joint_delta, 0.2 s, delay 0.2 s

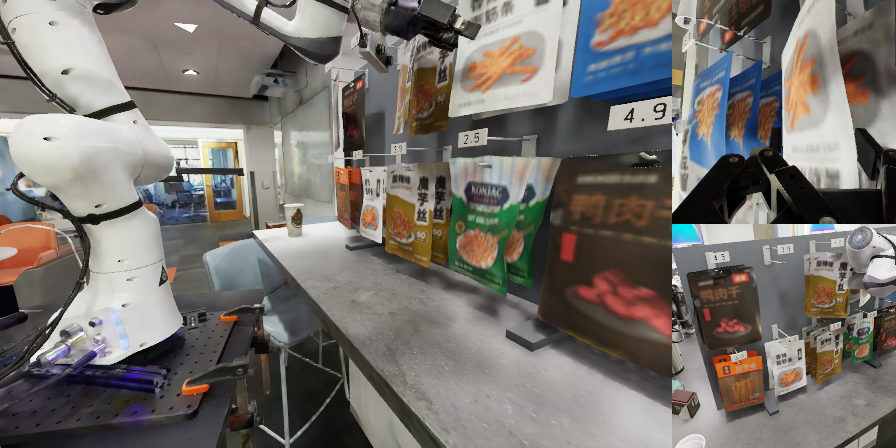R joints -8 -15 11 -120 -59 144 76, 642 -30 518, 72 -49 -49, 57 82 0, 59. Camera 316 -531 291, 13 97 -19, 99 -14 -3

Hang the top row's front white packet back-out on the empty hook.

R490498510482457504551501
